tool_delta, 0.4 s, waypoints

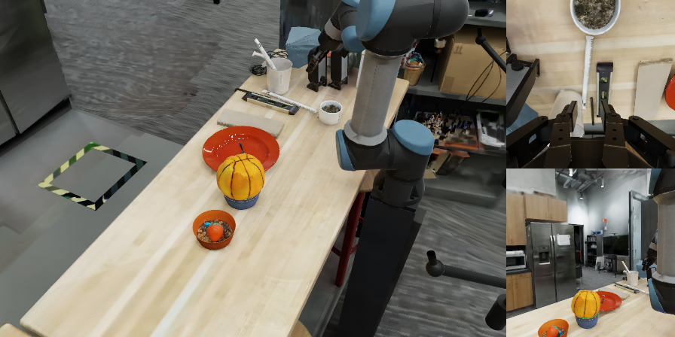R 206 861 1443, -36 91 20, -50 -1 -87, 30. Camera 1051, 0 68 73, 100 0 0

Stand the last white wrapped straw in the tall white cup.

R565502569504514507501
